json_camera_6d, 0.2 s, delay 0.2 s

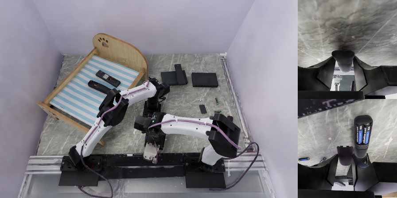R 42 184 918, 1 50 87, -97 -19 12, 32. L 11 128 1013, -5 69 72, 99 11 -4, 41. Camera 958, 2 -50 -86
{"right": {"position": [0.042, 0.184, 0.918], "rotation": [-0.223, 0.847, -0.483, -0.975, -0.191, 0.116], "gripper": 0.032}, "left": {"position": [0.011, 0.128, 1.013], "rotation": [0.113, -0.712, 0.693, 0.993, 0.114, -0.045], "gripper": 0.041}}

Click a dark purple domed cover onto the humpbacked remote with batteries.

{"right": {"position": [0.001, 0.201, 0.901], "rotation": [-0.132, 0.858, -0.496, -0.991, -0.123, 0.051], "gripper": 0.000}, "left": {"position": [0.011, 0.128, 1.013], "rotation": [0.113, -0.710, 0.695, 0.992, 0.114, -0.044], "gripper": 0.000}}
